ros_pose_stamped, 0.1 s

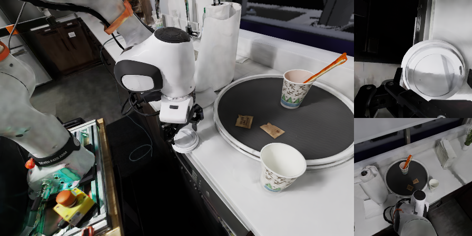R 389 -122 27, -2 11 -99, 99 16 0, 88. Camera 282 -495 476, 19 71 -68, 91 -39 -16
pose: {position: {x: 0.3894, y: -0.1224, z: 0.0274}, orientation: {x: -0.646, y: -0.762, z: -0.034, w: 0.042}}
gripper: {position: 0.0883}

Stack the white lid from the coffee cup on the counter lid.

pose: {position: {x: 0.3903, y: -0.1229, z: 0.0468}, orientation: {x: -0.646, y: -0.761, z: -0.034, w: 0.042}}
gripper: {position: 0.0886}
